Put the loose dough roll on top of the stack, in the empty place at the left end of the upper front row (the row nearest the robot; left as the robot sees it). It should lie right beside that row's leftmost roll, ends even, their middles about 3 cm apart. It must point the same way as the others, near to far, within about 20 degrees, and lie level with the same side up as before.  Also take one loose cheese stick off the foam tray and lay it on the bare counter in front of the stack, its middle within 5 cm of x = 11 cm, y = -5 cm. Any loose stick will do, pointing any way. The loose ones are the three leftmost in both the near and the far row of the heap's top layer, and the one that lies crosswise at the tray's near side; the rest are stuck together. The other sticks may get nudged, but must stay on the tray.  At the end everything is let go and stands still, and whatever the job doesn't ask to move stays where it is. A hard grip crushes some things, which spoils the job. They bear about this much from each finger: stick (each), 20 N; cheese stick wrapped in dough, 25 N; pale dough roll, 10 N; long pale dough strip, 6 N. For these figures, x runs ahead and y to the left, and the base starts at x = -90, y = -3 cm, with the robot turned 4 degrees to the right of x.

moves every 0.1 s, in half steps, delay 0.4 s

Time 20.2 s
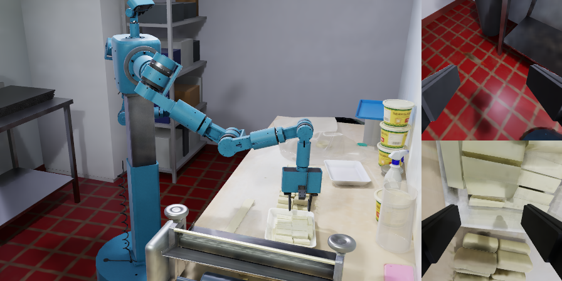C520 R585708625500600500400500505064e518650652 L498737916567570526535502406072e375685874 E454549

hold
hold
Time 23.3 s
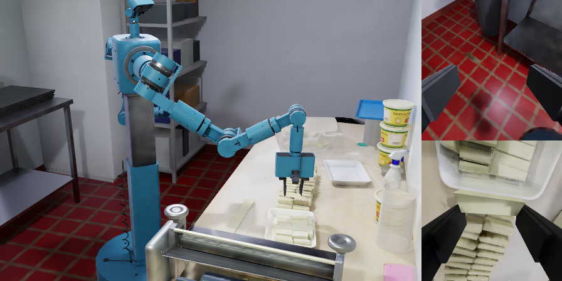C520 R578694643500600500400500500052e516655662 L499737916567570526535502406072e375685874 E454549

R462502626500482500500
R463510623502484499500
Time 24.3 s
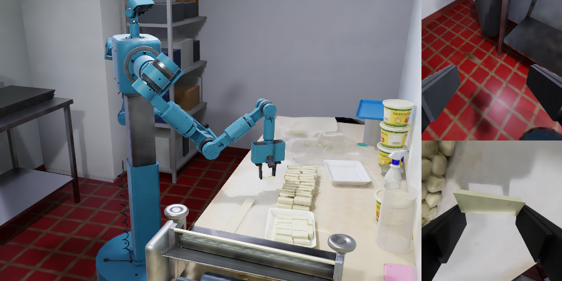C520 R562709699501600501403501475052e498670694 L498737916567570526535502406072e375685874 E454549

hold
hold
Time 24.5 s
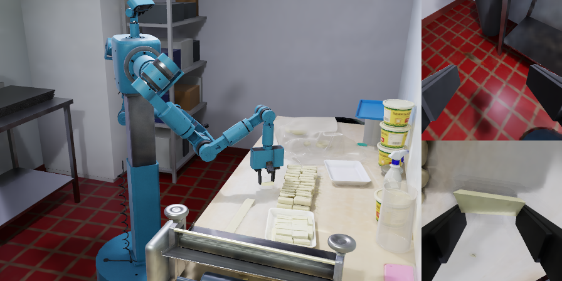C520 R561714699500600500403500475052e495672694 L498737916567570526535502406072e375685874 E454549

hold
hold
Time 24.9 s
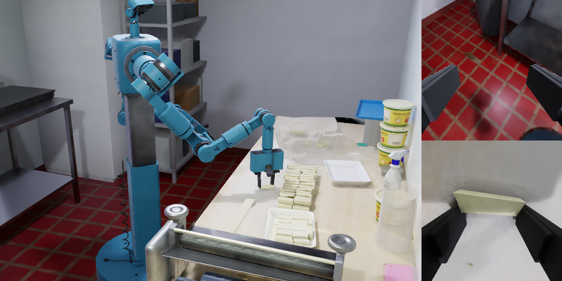C520 R562716699500600500403500475052e495672693 L498737916567570526535502406072e375685874 E454549

R500500500500500500505
hold
hold
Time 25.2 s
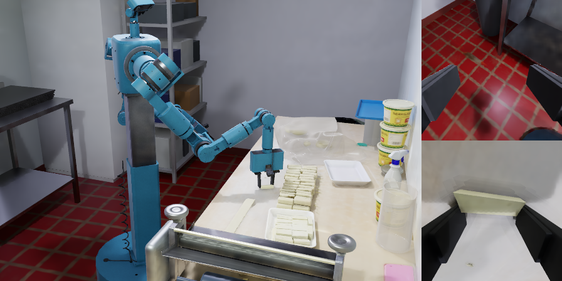C520 R562716699500600500403500475057e495672693 L498737916567570526535502406072e375685874 E454549

hold
R500486500
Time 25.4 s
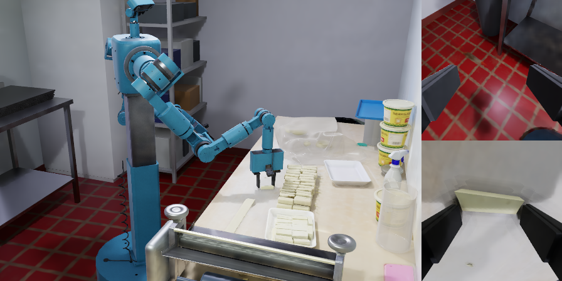C520 R562716699500600500403500475062e495672693 L498737916567570526535502406072e375685874 E454549

R500470500
R496440502
R492418502
R485414505
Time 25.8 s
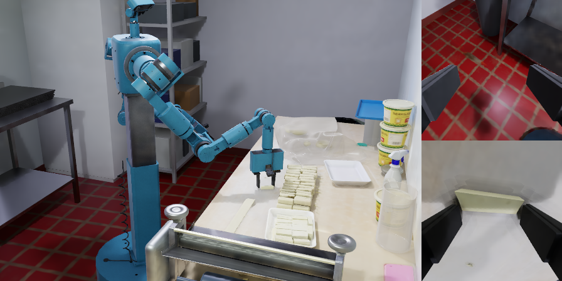C520 R561715699500600500403500475062e495672694 L498737916567570526535502406072e375685874 E454549

R476418509
R479442507
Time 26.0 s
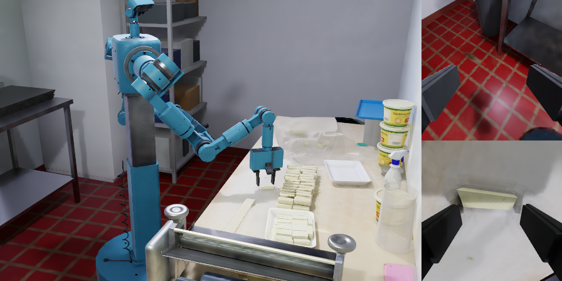C520 R560709698499600500403500475062e497671694 L498737916567570526535502406072e375685874 E454549

R487462506
R493482503
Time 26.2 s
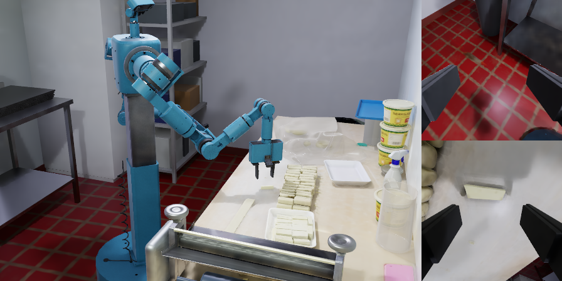C520 R559700699500600500403500475062e500669696 L498737916567570526535502406072e375685874 E454549

R499496503
hold
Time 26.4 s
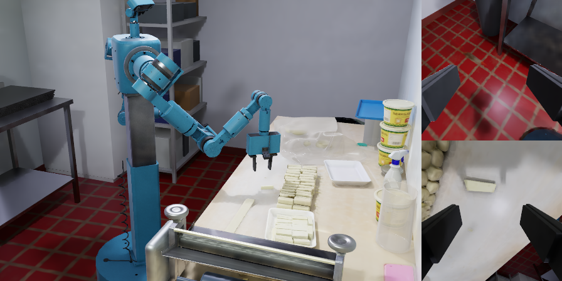C520 R557693700500600500403500475062e501667698 L498737916567570526535502406072e375685874 E454549

hold
hold
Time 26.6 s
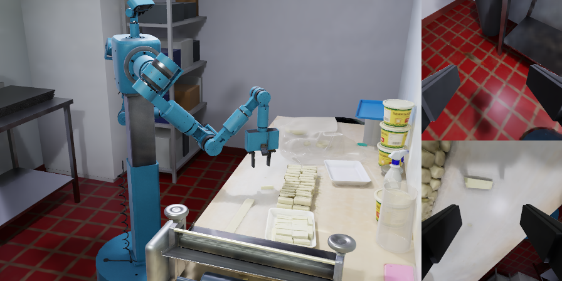C520 R555691700500600500403500475062e502667698 L498737916567570526535502406072e375685874 E454549

hold
hold
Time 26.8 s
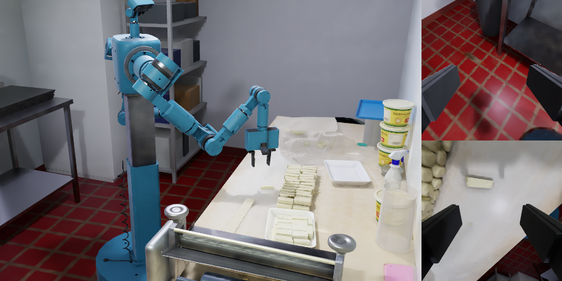C520 R555691700500600500403500475062e502667698 L498737916567570526535502406072e375685874 E454549

hold
hold
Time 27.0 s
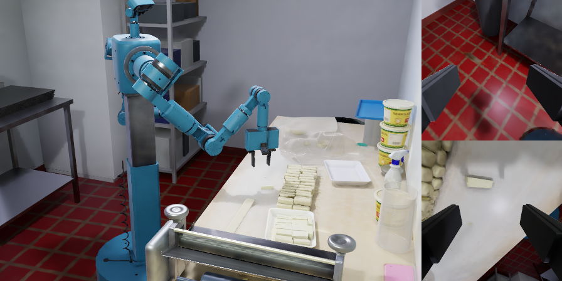C520 R555691700500600500403500475062e502667698 L498737916567570526535502406072e375685874 E454549

hold
hold
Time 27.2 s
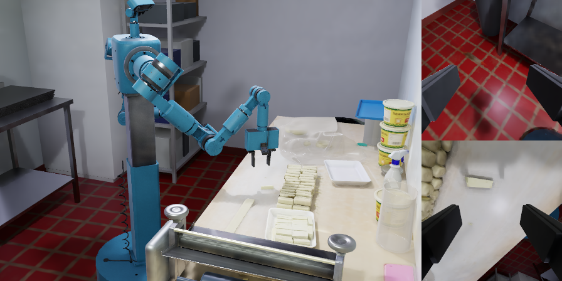C520 R555691700500600500403500475062e502667698 L498737916567570526535502406072e375685874 E454549

hold
hold
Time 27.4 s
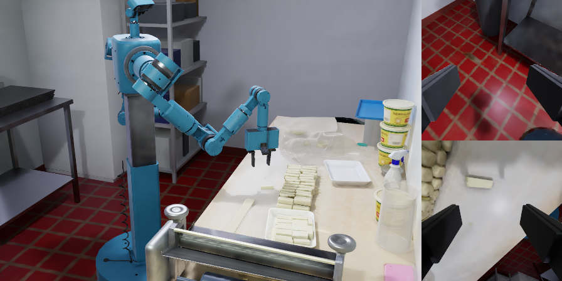C520 R555691700500600500403500475062e502667698 L498737916567570526535502406072e375685874 E454549

hold
hold
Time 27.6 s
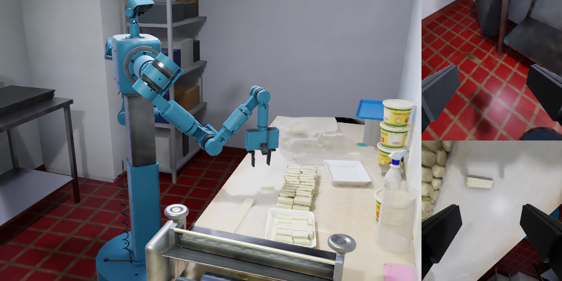C520 R555691700500600500403500475062e502667698 L498737916567570526535502406072e375685874 E454549

done
